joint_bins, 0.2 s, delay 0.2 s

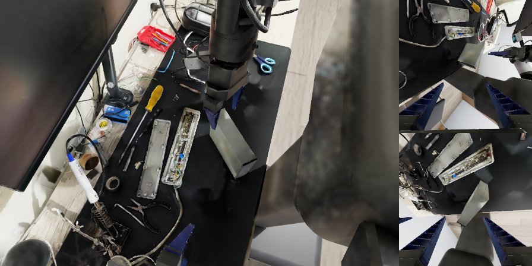R joints -43 -52 34 -141 -78 94 11, 204 -75 206, -1 33 -94, -33 -89 -31, 93. L joints 10 65 11 -111 120 88 81, 198 225 225, -10 -81 -58, 4 -58 81, 103. Camera 179 201 690, 13 -40 -91, -95 -30 0

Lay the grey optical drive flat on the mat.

115 142 142 127 135 144 171 227 128 128 128 128 128 128 128 255
